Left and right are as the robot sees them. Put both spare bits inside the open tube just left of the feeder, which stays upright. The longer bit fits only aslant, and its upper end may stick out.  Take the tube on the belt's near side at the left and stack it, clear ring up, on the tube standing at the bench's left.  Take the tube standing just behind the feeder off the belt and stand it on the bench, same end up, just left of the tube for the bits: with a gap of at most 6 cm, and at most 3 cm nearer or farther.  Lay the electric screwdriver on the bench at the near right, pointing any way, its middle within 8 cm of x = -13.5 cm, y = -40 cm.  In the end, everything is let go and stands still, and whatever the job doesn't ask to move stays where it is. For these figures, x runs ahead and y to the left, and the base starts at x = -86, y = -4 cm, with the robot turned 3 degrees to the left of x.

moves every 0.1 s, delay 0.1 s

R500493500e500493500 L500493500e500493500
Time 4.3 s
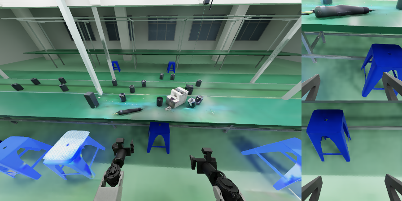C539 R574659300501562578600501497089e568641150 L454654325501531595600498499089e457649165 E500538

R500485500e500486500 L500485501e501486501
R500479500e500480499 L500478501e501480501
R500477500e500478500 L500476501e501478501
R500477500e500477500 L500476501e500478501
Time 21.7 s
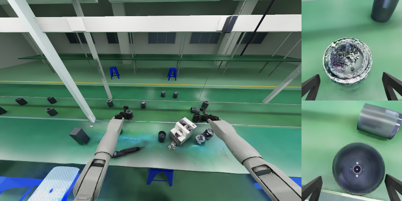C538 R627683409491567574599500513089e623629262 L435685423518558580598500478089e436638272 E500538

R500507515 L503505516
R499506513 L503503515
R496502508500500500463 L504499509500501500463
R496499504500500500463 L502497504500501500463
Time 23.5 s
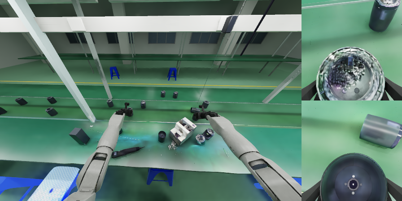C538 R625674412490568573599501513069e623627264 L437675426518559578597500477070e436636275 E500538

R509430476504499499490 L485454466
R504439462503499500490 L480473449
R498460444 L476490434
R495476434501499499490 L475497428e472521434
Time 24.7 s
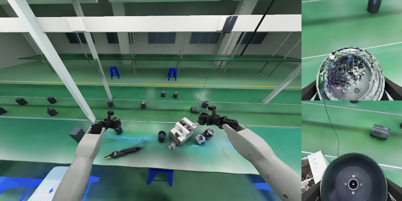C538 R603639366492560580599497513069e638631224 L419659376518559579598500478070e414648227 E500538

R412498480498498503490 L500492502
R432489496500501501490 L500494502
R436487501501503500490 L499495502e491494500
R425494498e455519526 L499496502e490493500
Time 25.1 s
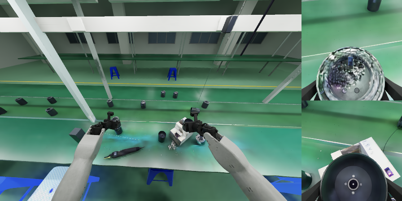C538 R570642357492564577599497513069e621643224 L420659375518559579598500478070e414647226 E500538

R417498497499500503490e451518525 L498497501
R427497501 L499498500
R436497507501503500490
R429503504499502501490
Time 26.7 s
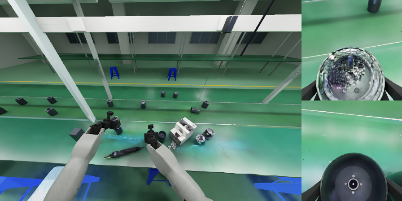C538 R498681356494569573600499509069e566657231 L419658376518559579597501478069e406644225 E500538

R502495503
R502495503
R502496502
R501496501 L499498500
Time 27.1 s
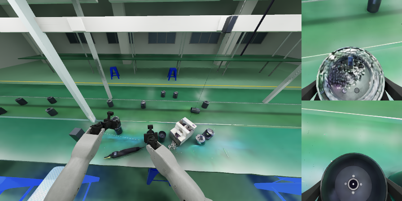C538 R498681356494568573600499509069e566657231 L419658376518559579598500478069e406644225 E500538

R500496501 L499498500
R500497501 L500498500
R500498500
R500498500
R500498500
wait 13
R501503500 L497503498
R500508501 L494507496
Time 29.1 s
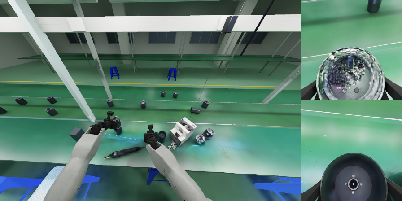C538 R498681356494568573600499509069e566657231 L419658376518558579598500478069e406643225 E500538

R501510500 L494510495
R500509500e494499494 L493512495
R500509500e492499493 L495510497e492494496
R500510498 L497508499e491493497
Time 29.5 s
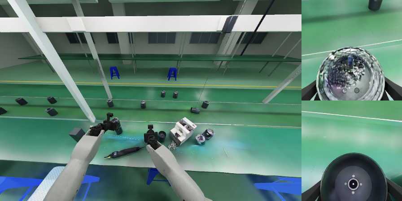C538 R498682358494566574600499509069e566657230 L418662374518558579598500478069e405643224 E500538

R497510495 L497506500
R498509497 L497506500
R498506497499499500514 L497504500500499500522
R499504497500499500513 L498504499500499500522
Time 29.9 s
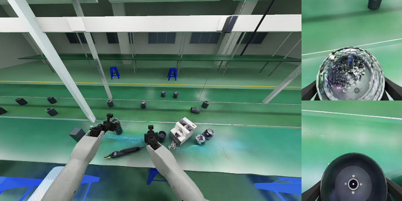C538 R498684358494566574600500508070e564657229 L418663374519558580597500477071e403642223 E500538

R499504497499500500511e495499494 L498504499499500500517e493494499
R499504497e493499494 L499503499e491493500
R499499491 L496497493
R498492485 L492489489
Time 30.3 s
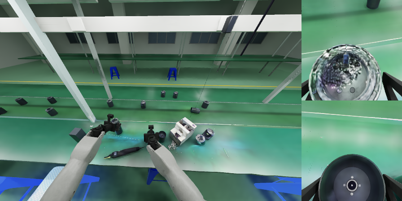C538 R498684358494566575600500508081e563657228 L418664374519558579597499477089e401641222 E500538

R501486480 L495485481
R501479478 L497485475
R499480478498493498500 L497489473496505504500e468476481
R498484478497486496500e517499493 L497494474494511508500e454463487
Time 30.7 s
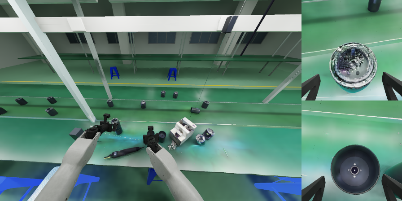C538 R498678351493567574599499510081e564658224 L416657368519557580597500477089e398639217 E500538

R499482477496480494500e533498505 L493495470490518513500e437444492
R501478477496477492500 L488493466488523516500e431429496
R492480478496473492493 L485495462486527518460e427415500
R489478482496470490493e597456600 L482500457484530520460e426402504
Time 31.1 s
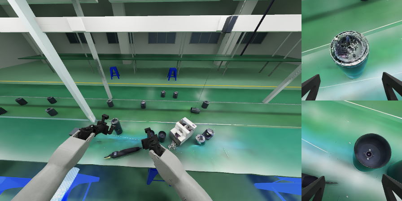C538 R493672340478572566594497535080e576657228 L414654361524565572592508462082e383626215 E500538

R481482483495465488496e589440617 L472507460482533523460e429394514
R472487482494459486500e578424631 L462511463480537525471e436393523
R464494480492454485500e565409643 L453516470478540528487e447402533
R458498480491449483500e552392654 L441518477478541530500e460417540
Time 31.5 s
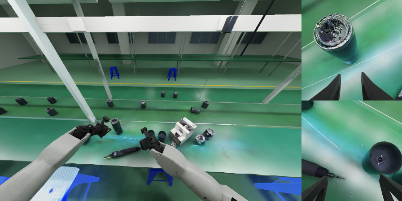C538 R487668338468574560584493553074e591650246 L413657353530576558579514441027e370610217 E500538

R455503480489444480500e538375663 L435514485479538529500e472435540
R466505484490451481500e533378650 L437510489482531525500e481451534
R464510484489446478500e519365654 L439510491483530524500e489465533
R477512488490453479500e517369641 L447510492485525520500e494475527
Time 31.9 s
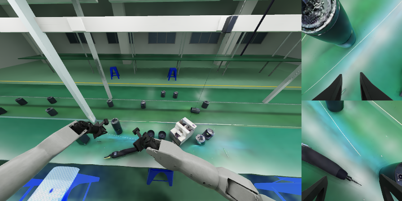C538 R474664334456575550570493571074e595642263 L405662351528588539555518419026e364597225 E500538

R473513489490448477500e500356645 L448510495485525520500e499485528
R482513492491454478500e499362631 L457506498488519516500e501490523
R477514493491448476500e481353631 L458508501488521517500e505497526
R471515494490443475500e462346629 L460511503488523517500
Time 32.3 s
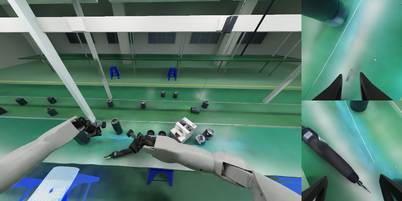C538 R466664330451578538553492585074e596631279 L392666348519596520530514406026e363594233 E500538

R465515495490438473500e442342624 L465515505488525517500e512508531
R461518495490434472500e423344616 L472522505489521513500e514512527
R460522497490430470500e406349605 L478525506492516510500e514513523
R462536500492437471500e403378586 L488533504496507504500
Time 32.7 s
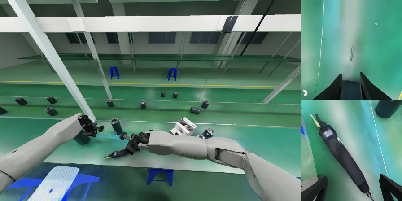C538 R456666325446582521530495595074e591618293 L379674349501600502499502400026e367598241 E500538

R465548503494444472500e401406566 L495541500
R474551508496453474500e411430547 L497537497
R483548512499464478500e424455529 L500530495
R491533515501475483500e443469518 L500514496
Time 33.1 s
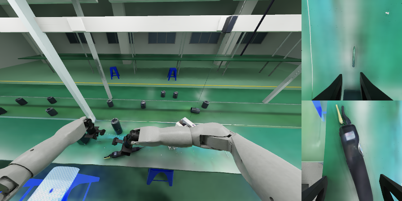C538 R446676322453588498494499600074e577605305 L377687350499600500495500400026e372603246 E500538

R496517513501486489500e465481509 L499505497
R495500509502497497500 L497500497
R497494503 L496499497
R502500501 L497499498
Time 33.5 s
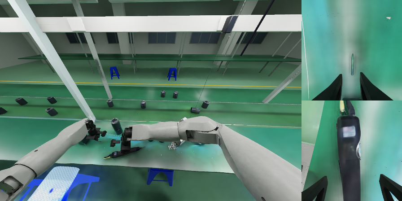C538 R444683326465593492478499597074e564598309 L378690350500600499495499400026e373605246 E500538

L497500498
L498500498
L499499498
hold
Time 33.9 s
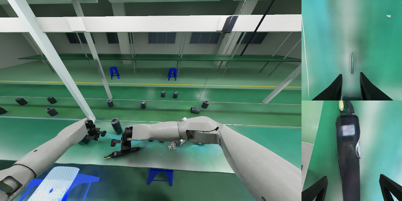C538 R444683326465593493478499598074e565598309 L377690350499600499495499400026e373605246 E500538

hold
hold
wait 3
R500504499500499500500 L498506500500501500500
R499510497500498499500 L496514500500502500500
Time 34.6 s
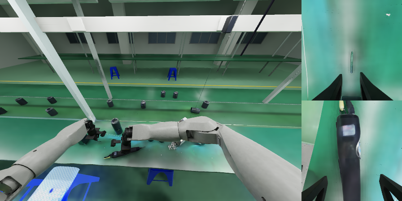C538 R444683326465593492478499597074e564599309 L377690349500600500495500400026e373605246 E500538

R499519495500497499500e496520489 L496518499
R498524494500496499500e495528484 L500519499500502500500
R499526492 L501514499
R501525494 L501509499
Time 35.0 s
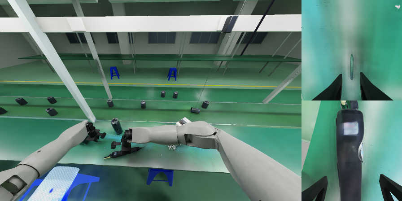C538 R444690325466594492474499596074e563605306 L375697349499600500493500400026e374607246 E500538

R499517499e498521486 L500506499
R498511502e498522484 L499505500
R499508497499501501460 L500506500
R503508494498500499460 L500506499
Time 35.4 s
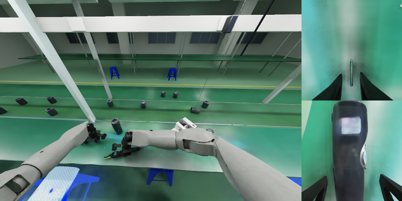C538 R443696325465593492473499596067e562612301 L375699349499600500493500400026e375608247 E500538

R501500499500500500460 L501503499500500500475
R501498498499500500479e502509492 L501503500500500500475
R501498499499500500479e501512490 L501503498499500500488
R501500499499501500479 L501503500
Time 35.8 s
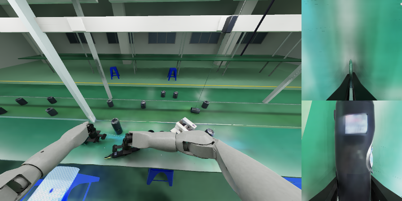C538 R444698324466594491473499596041e562615299 L375700349500600499493499400004e375609247 E500538

R501491499 L502503500
R501482499 L502503500
R505464499e514497502 L502494500
R507447500e521492505 L502485500
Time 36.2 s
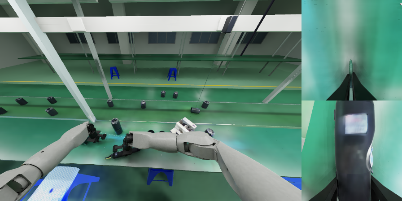C538 R446696322468594490474501597041e564616299 L375700349500600499493499400004e375608247 E500538

R521451502501502503490 L507467500
R539466502502504502490 L510453500
R560483499501507501490 L525446498502498498496
R573492500501508500490 L538446494502497495496
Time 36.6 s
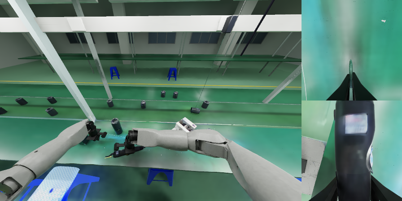C538 R455682319467594491476501597041e578614299 L380688348501600499493499400004e372604245 E500538

R577492498501509501490e577504475 L553458484502495490496
R582490495500509501490e581501469 L558471477501493487496
R585487494501510502490e584496464 L562480475500493486496
R592486495502510501490e588491458 L564482479501493487496e500506484
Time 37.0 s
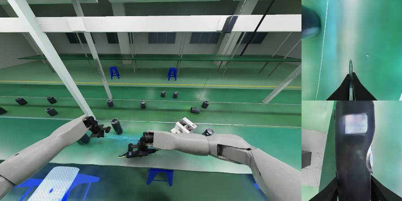C538 R479683317467594493485502599041e600615293 L402671344516599503503503400004e367599239 E500538

R601488495502511501490e593485452 L567482488502493487496e506515490
R608489494502512500490e596479445 L572486493501492485497
R614489494502511501490e597471440 L576492499500493484496
R620488494502510501490e598463435 L574493506501493485497
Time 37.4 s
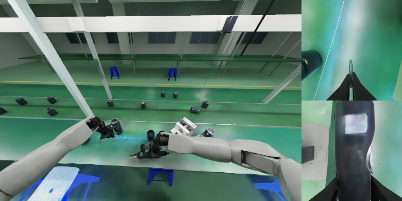C538 R500682314466594495493502600041e620612283 L428665340534594509515504401004e370605236 E500538

R626489494502508501490e598455430 L573492513502492485496
R632489494503507501490e596449425 L573492515502492485496
R638490494503507500490e593443419 L574494515502492485497
R644490494503506500490e589438414 L576494514502492484497
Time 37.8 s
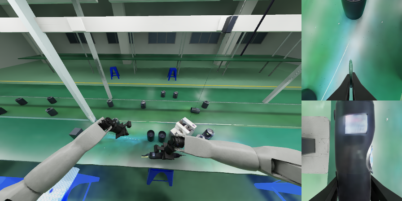C538 R523683313466594497498503600041e638606272 L456663346550585516528502404004e381619240 E500538

R650491494503505500490e584435410 L577495511501495489497e548538515
R655491493503505500490e578432406 L578497509500498495496e549532522
R660493493503505499490e571431405 L580499509e550526527
R664495493503504499490e563430406 L578497511
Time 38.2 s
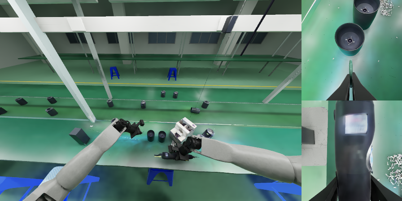C538 R547683312464593499502502600041e653596258 L483664349558579520534499406004e397633245 E500538

R658501493503503498490e553436415 L565498511
R652507495502503498490e543443424 L554501509
R642515497502502497490e533454437 L547505509
R628521499502501497490e523465451 L547507509
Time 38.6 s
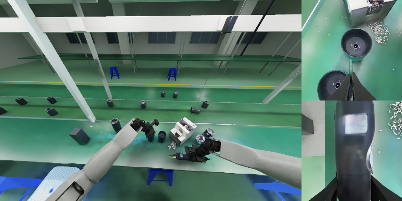C538 R575685310462593500504502600041e664586243 L509666352559578520533499406004e414640253 E500538

R599520500502501496490e514477468 L538505506
R564515503501501495490 L530501503
R518502504 L513499504
R489493506502496502490 L502497504
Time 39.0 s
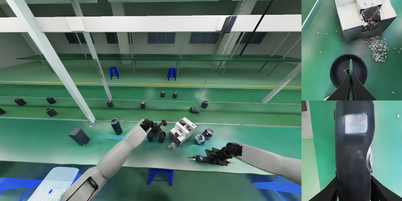C538 R610694309467594502509502600041e669578231 L523669353560578519532499405004e425643257 E500538

R492492507502497500490 L497498503
R499492506502497499490 L497498503
R504493506502498498490 L498498503
R504493507502498498490 L498498502
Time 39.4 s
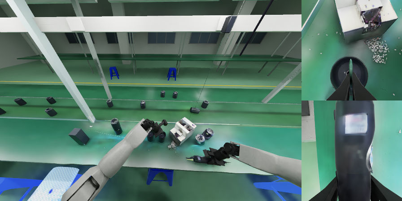C538 R606694309465593501507502600041e668579232 L523669353559578520533499405004e426643258 E500538

R503494504 L498497502
R501497501 L499497501
hold
R500498500
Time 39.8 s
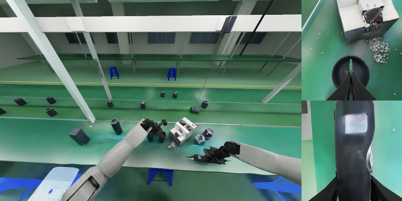C538 R607693311466594502506500600041e669579232 L523669354559578520533499406004e426643258 E500538

R499497501
R500498501
hold
hold
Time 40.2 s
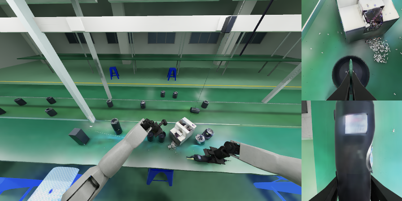C538 R606693311466594502505500600041e668579232 L523669354559578520533499406004e426643258 E500538

hold
R501504500 L500504500
R501509500 L499509501
R499511500 L499513500
R497510499 L500514499
R498508499 L501514498
R498507499 L502513498
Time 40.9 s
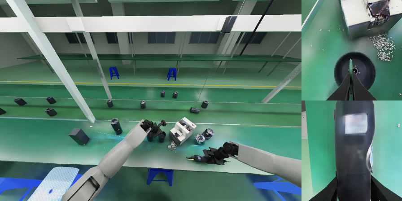C538 R607697311466594502506500600041e668581233 L521673355558578521534500406004e426643257 E500538

R498507499 L503511498
R498507499 L503510497
R499504499500500501525 L503507497500501499514
R499503499500500501525 L503503497500501499512
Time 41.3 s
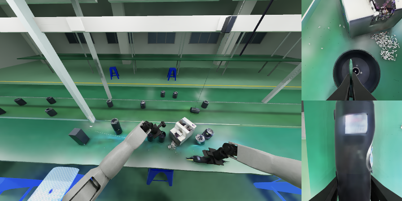C538 R607698311465594502505500600043e668582234 L521677355559578521534500406005e426644256 E500538

R498502499500500500521 L503501497500501500509
R500503497 L502501497
R502495497 L500493497e501500497
R503487497 L498484496e499499498
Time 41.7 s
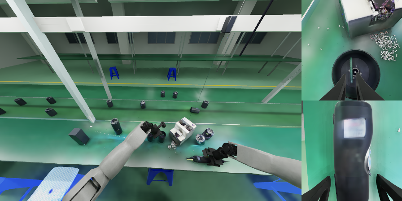C538 R606698311464593502505499600065e668581233 L521677355559578521533500406015e426644256 E500538

R507475498 L492473494
R511464500500501500500 L486466493500499499500
R516466502499511498500 L466466487501497497500
R519473502497521496500 L450470481502495496500
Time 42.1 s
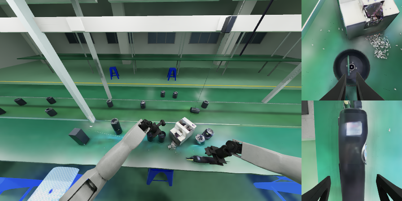C538 R608688311465593503508500600065e669576230 L518666353560577522534500406015e422643253 E500538

R519477500496524496500 L439482471501494497540
R520477499496525497500 L437489467500494497540
R524479502497526497461 L436493468501495496532
R528481504496526496461 L433495470501495496512
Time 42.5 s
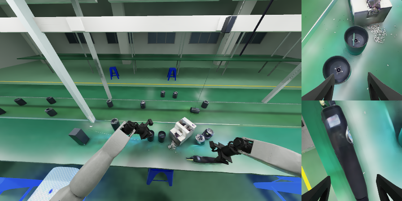C538 R615679313470595509542504590058e672569225 L495657345562573529542501409052e408641238 E500538

R530487505496526496475 L428499469501494496500e461483438
R529491507496526496495 L424501467501494496500e462479433
R530495508496526496500 L422502466502494495500e465476431
R529497509496525497500 L419501465502493495500e467474429
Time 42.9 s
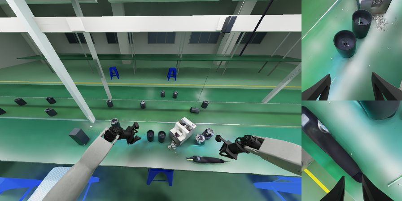C538 R626673315479597514573506568024e673565221 L474655338564569535548501412059e396638221 E500538

R532499510496525496500 L430501469501494496500e474476439
R532499510495526496500 L441501473501495496500e479478449
R531498510495526497500 L460502479500497498500e485483464
R528499511496526497500 L479503485e491489479
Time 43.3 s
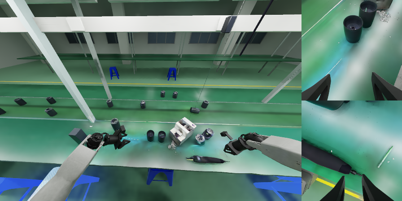C538 R639672320490598515594504535024e673565222 L455654332564565541553500415059e390633207 E500538

R528501510496525497500 L496503492
R527503510496525497500 L504499497
R525511510497521497500 L503497499
R522517511497516498500 L503497499
